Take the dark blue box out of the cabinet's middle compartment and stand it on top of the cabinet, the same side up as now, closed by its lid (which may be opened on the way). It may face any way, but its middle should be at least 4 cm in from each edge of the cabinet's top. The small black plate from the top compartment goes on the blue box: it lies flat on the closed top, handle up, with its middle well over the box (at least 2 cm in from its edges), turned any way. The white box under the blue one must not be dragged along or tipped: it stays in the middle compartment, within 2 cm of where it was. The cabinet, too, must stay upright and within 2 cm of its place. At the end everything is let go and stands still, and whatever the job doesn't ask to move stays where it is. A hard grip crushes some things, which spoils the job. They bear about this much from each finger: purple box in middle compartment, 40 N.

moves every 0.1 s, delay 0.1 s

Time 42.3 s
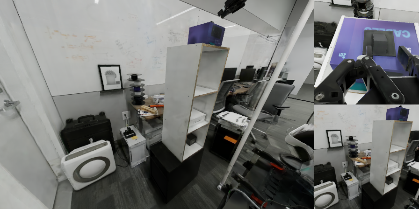C524 R585441435443550565575500566045e629427276

hold
hold
hold
hold
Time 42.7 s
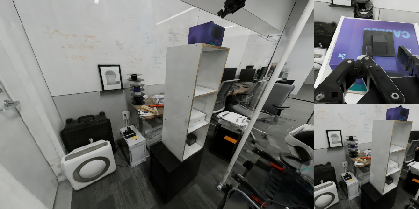C524 R585441435443550565575500566045e629427276

hold
hold
hold
hold
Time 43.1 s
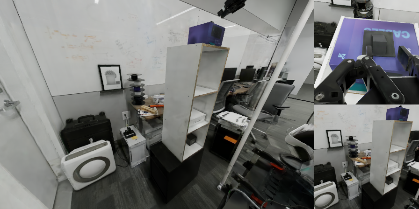C524 R585441435443550565575500566045e629427276

done
